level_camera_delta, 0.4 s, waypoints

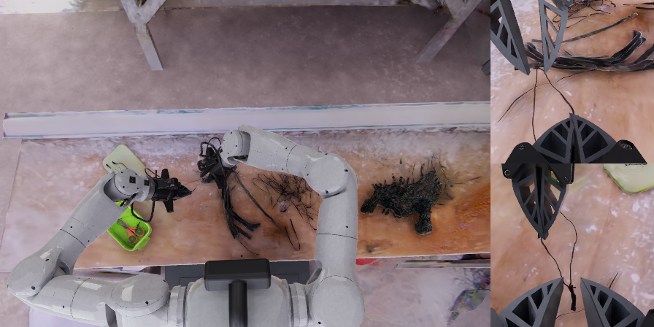R -130 1175 362, -55 81 -19, -32 1 95, 17. L -187 1183 310, 65 75 12, 21 -3 -98, 1. Camera 1271, 1 94 33, 100 -1 0

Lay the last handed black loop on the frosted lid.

R561474505501511500508 L445504513500467500499
